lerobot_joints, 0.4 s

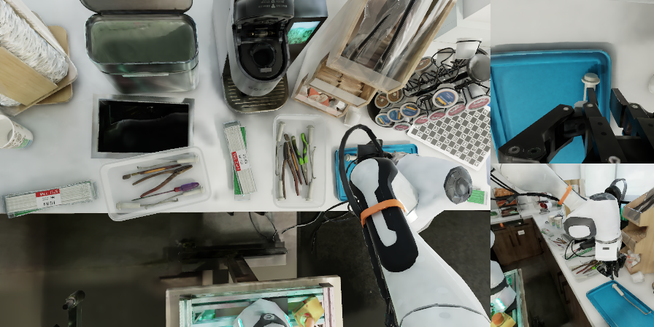R joints -12 7 -17 -131 16 149 48, 506 -271 84, 21 0 -98, 98 -2 21, 21. Camera 447 205 891, 6 -16 -98, -2 -99 16
{"j1.pos": -12.0, "j2.pos": 7.3, "j3.pos": -17.3, "j4.pos": -131.0, "j5.pos": 16.5, "j6.pos": 149.0, "j7.pos": 48.3, "grip.pos": 24}

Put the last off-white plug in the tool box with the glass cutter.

{"j1.pos": -13.3, "j2.pos": 11.8, "j3.pos": -17.4, "j4.pos": -127.3, "j5.pos": 18.0, "j6.pos": 148.7, "j7.pos": 45.9, "grip.pos": 24}
